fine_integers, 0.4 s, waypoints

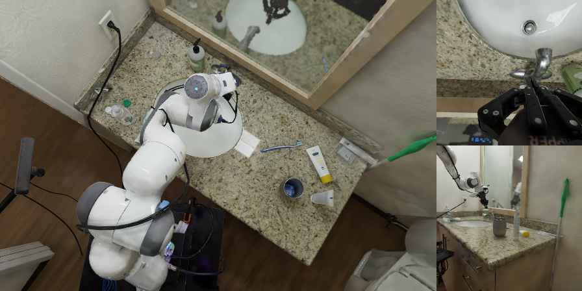R 649 -197 154, 37 -15 -92, 41 91 2, 7. Camera 211 -250 1241, 19 3 -98, 14 -99 0
64926,-19720,15436,5703,26714,-958,680

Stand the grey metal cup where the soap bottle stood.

58835,-26189,16077,7604,27119,-810,983
